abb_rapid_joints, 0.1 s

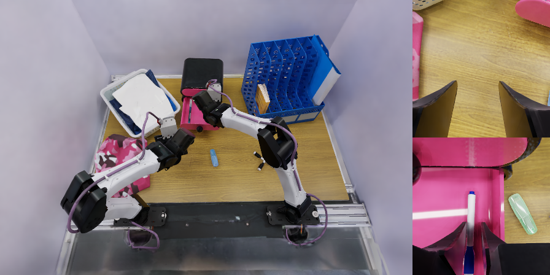R joints 43 126 99 -21 36 32, 454 9 94, 79 -6 -62, -5 -100 2, 19. L joints -44 71 44 -32 -38 -48, 259 178 116, 72 17 -67, 26 -97 2, 56. Camera -170 42 962, 49 0 -87, -1 -100 0
T_ROB_R: MoveAbsJ [43.1,126.2,98.7,-21.0,35.7,31.6], vmax, fine, tool0;
T_ROB_R: g_MoveTo 19.0;
T_ROB_L: MoveAbsJ [-44.1,71.0,43.7,-31.7,-38.4,-48.2], vmax, fine, tool0;
T_ROB_L: g_MoveTo 55.5;

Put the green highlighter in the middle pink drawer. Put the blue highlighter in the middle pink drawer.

T_ROB_R: MoveAbsJ [43.3,120.8,101.8,-27.8,33.6,29.5], vmax, fine, tool0;
T_ROB_R: g_MoveTo 19.2;
T_ROB_L: MoveAbsJ [-49.7,77.6,47.3,-33.6,-41.5,-57.7], vmax, fine, tool0;
T_ROB_L: g_MoveTo 55.9;
